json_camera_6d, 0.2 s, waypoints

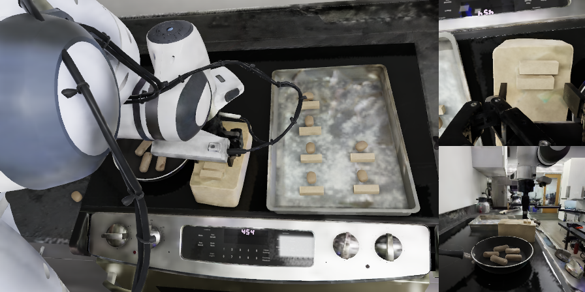R -11 28 931, 18 58 80, -96 -9 28, 69. Camera 872, -17 -58 -80
{"arm": {"position": [-0.011, 0.028, 0.931], "rotation": [-0.228, 0.810, -0.540, -0.957, -0.086, 0.276], "gripper": 0.069}}

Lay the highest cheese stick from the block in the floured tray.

{"arm": {"position": [-0.012, 0.028, 0.930], "rotation": [-0.237, 0.810, -0.537, -0.957, -0.097, 0.275], "gripper": 0.069}}
